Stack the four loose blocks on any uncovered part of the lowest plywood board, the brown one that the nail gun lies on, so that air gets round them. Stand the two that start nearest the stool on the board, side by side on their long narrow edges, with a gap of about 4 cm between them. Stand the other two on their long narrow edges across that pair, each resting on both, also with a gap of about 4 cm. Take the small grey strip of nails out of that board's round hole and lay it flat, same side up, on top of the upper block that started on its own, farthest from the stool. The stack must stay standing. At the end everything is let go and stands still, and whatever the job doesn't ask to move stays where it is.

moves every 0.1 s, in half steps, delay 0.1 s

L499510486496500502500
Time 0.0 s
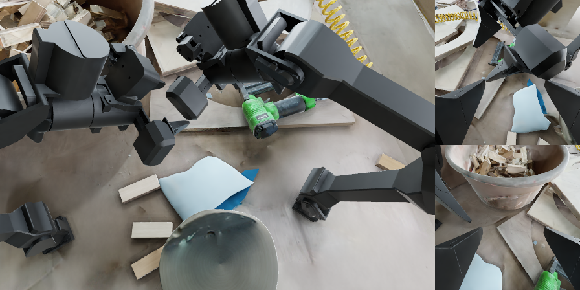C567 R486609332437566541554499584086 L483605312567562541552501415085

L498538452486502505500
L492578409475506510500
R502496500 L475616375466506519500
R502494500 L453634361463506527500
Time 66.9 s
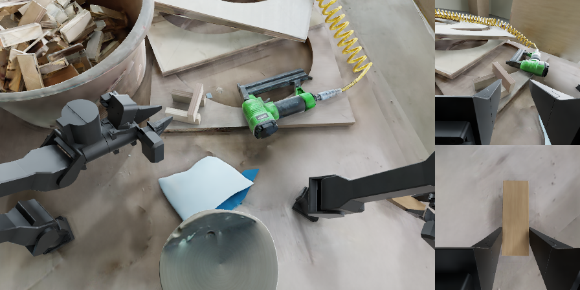C567 R621673282466591523555499584031 L472643329574531560566484427039

R502490500 L502498500498502502500
R502494500
R502494500
R500492498 L500498502
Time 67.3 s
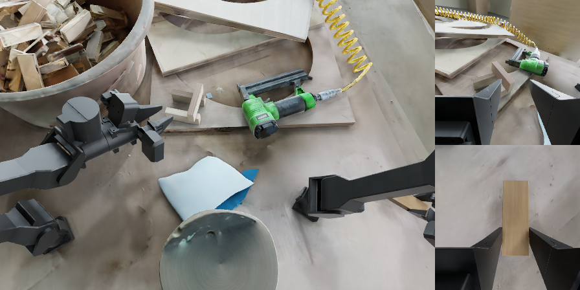C567 R621671282466591523555499584031 L473643330574532559566483427039

R502492498 L502498502
R500490498
R500490498
R502494498 L502500500
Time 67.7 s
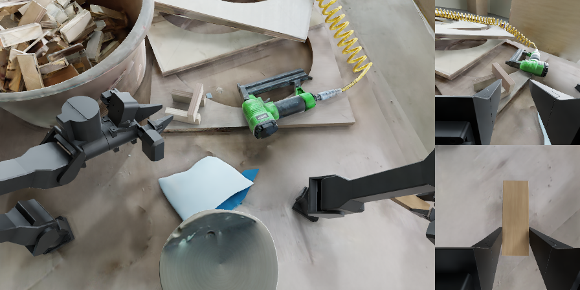C567 R621669282466591523555499584031 L473642330574532559566483427039

hold
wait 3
R500498504
R499494516500494496490
R499486534501488490490
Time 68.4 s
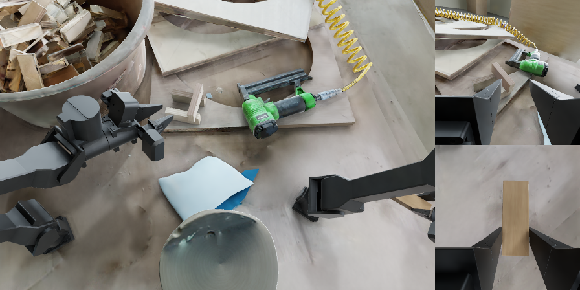C567 R622669283466591523554499584031 L473642330574532559566483426039

R495480552501480486490
R492474568502476482490
R485470579504470478490
R476466588506466476490
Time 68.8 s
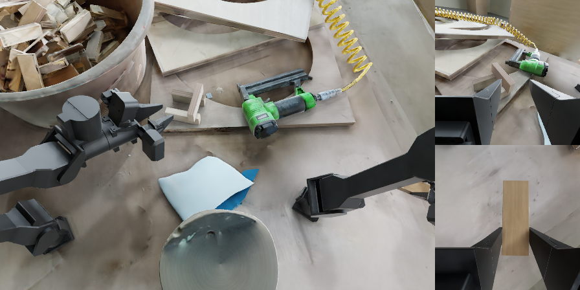C567 R620664294473594519540493591030 L473642330574532559566483426039

R463464595509462473490
R449462600513458471490
R437462599515456471490
R425462596519454472490
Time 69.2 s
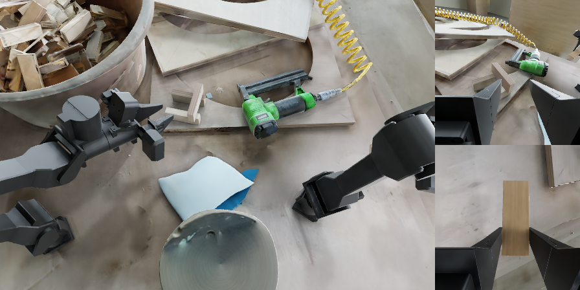C567 R612657312485597520511482598030 L473642330574532559566483427039

R414462588522452474490
R402464577526450476490
R395468567528450478490
R393470552530450481490
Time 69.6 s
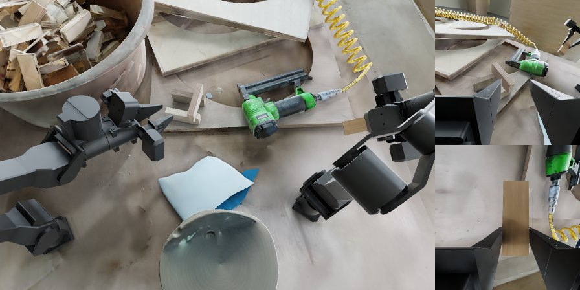C567 R591649331494594534469466589030 L473642330574532559566483427039

R392474538530452485490
R395476526529454489490
R400478517527456490490
R407482505527460494490
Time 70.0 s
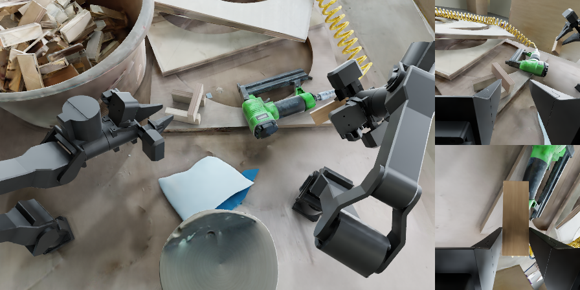C567 R573645336490587548443455569030 L473642330574532559566483426039

R418484498524464496490
R432488494520470498490
R446490493516474499490
R462492495512482501490
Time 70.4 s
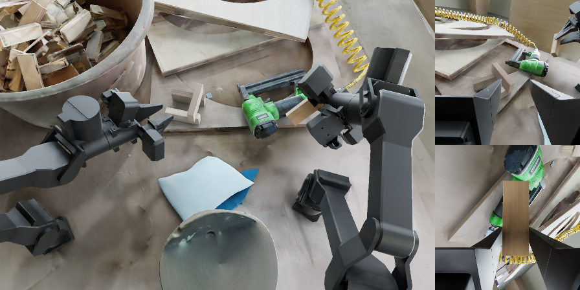C567 R556642336478578558427447543030 L473642330574532559566483426039

R478496496506488501490
R492498497
hold
hold
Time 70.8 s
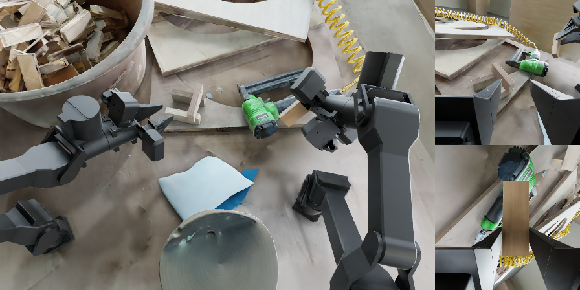C567 R554641335475577559425446538030 L473642330574532559566483426039

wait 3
R496500504
R491500513504496500490
R480500524508490501490
R469500535510486501490
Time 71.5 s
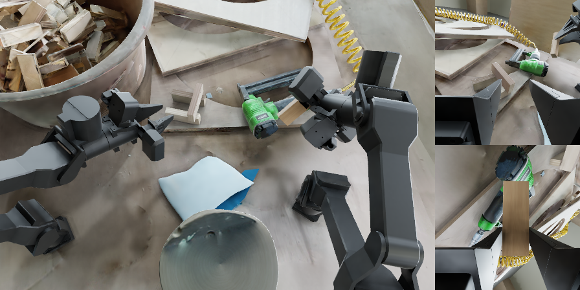C567 R552641337474576560424445535030 L473642330574532559566483426039

R452500542512480501490
R439500547512478503490
R425500547514476505490
R408500542515472507490
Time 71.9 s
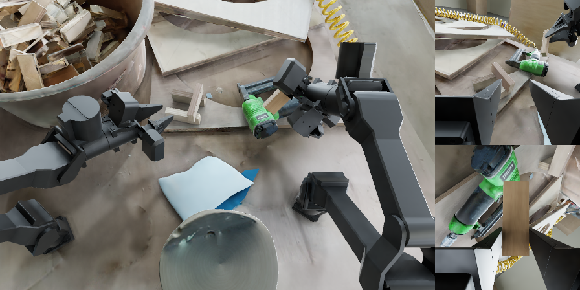C567 R542641345464570562421442519030 L473642330574532559566483426039

R396500535517470510490
R387500524517470512490
R381500509515470513490
R378500493513468515490
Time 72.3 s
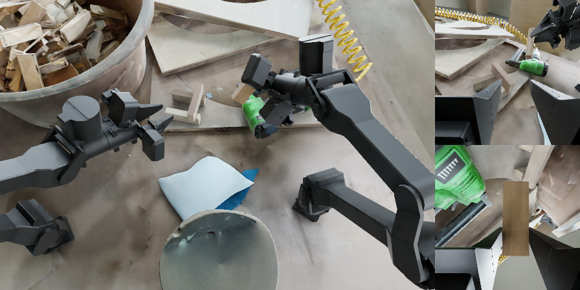C567 R518641352444558559424435493030 L473642330574532559566483426039

R381498481511470515490
R390500472509472515490
R399500465509474515490
R417500462507478515490
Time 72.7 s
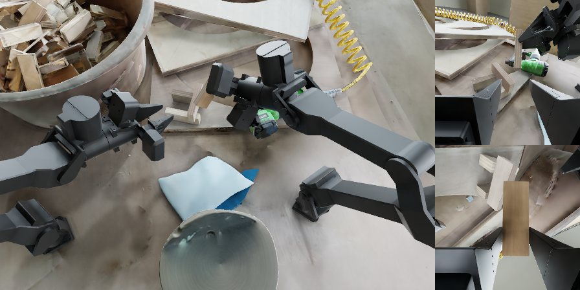C567 R498641347429549551434429476030 L473642330574532559566483426039

R431498464505480513490
R451502469501486508490
R472502481500492504490
R491502493
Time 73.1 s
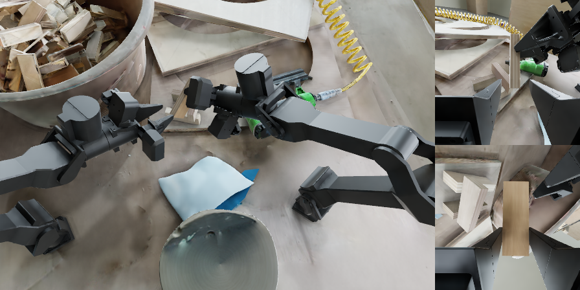C567 R485640341420542543443425466030 L473642330574532559566483426039

hold
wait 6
L506506505498502502500
L511512509
L515510513
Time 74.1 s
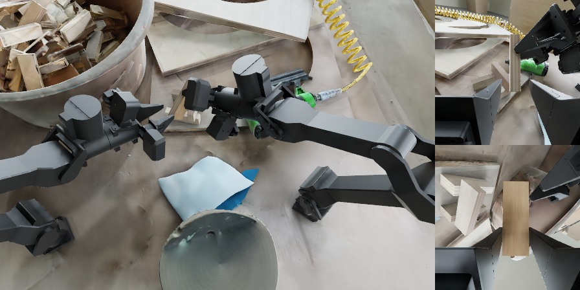C567 R485641340420542542443425466030 L474643330574533558565483426039

L517510514
L517508514
L517508514
L519506514
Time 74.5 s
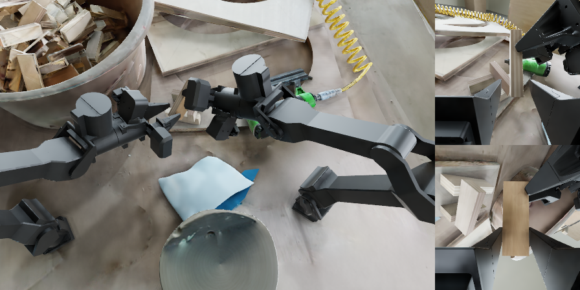C567 R485641340420542542443425466030 L477646333575533558565483426039

L517506516498498500500
L511504509498498500468
L504500504500500500468
L500500500500500500483
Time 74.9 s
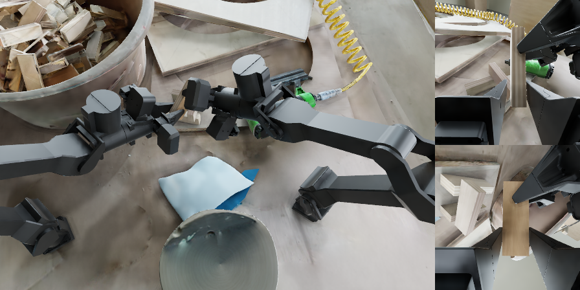C567 R485641340420542542443425466030 L480647335574534558566483426014

L500500502500500500494
L500500500500500500494
L500498500500500498494
R498500498500500500525
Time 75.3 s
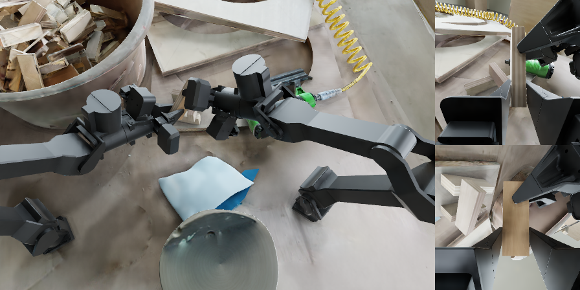C567 R485641340420542542443425466030 L480647335574534558565483426014

R500500500500500500525 L500500502
R511496495500500500509
R519490490502500500490 L500498498
R523488486 L498502502498496504490
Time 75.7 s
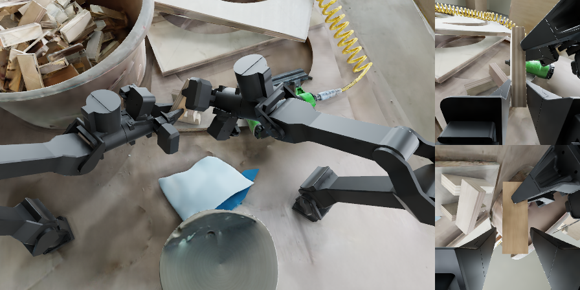C567 R486640340420542543443425466045 L479647335574533558566483426014

R523490488 L498506504493494507490
R525492490496502500500 L497504506491492507490
R525494492492504499500 L497504506491492507490
R524500500484510497500 L497504508493490507490
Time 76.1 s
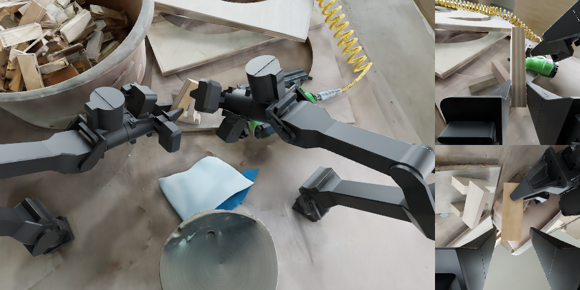C567 R491638338420542543443425467046 L479648336570539559569482430014

R523508510476514494500 L497504508491492509490
R518510518472518493500 L497504508491492507490
R516514522470518495500 L497504508491492507490
R512516521470518495500 L497506508491492507490
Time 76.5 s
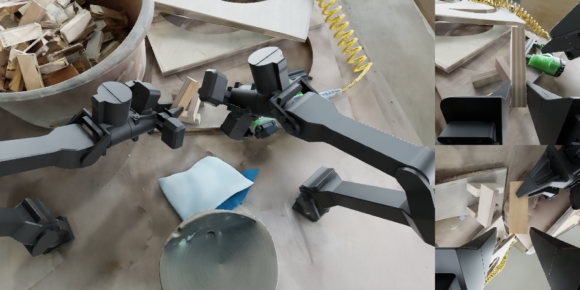C567 R495640340426552543437423486046 L479648337565546560574482435014

R512516523470518493500 L497506508491492509490
R510516521470518493500 L497504508493490507490
R512516523472518493500 L497504506493490507490
R510516521472518493500 L497504506491492507490
